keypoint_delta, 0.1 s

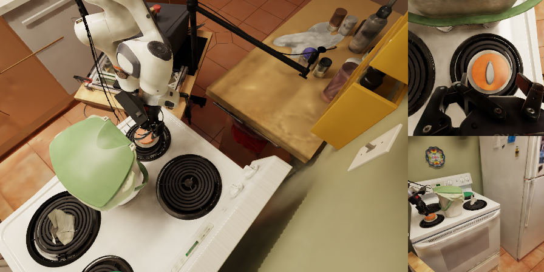R -216 750 402, -30 93 -23, -66 -2 75, 88. Camera 826, 1 89 45, 100 -1 0

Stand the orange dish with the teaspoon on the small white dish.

R508440518501497494499500493
